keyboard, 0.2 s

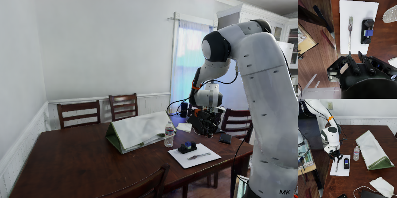R 399 440 919, 1 100 1, -43 -1 90, 34. Camera 588, 0 21 98, 100 -2 0

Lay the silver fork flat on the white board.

> r1
